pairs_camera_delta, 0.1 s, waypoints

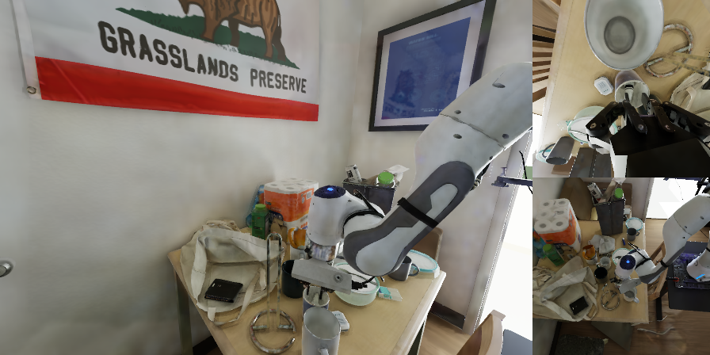R 146 347 600, -1 92 40, -94 -14 32, 34. Camera 563, 2 -98 -20

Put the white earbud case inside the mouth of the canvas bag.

position x=+15 y=-34 z=-21 rotation rx=-1.1 ry=+2.5 rz=+2.6 grip=-1
